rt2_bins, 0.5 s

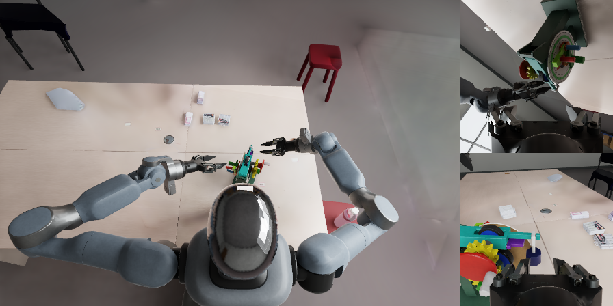R 569 -127 167, 19 85 -49, 98 -22 -1, 36. L 429 68 290, 46 -78 -42, 64 62 -45, 80. Camera -116 27 1247, 52 0 -85, 2 -100 1

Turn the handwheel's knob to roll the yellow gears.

0 102 99 149 129 127 120 182 128 128 128 128 128 128 58
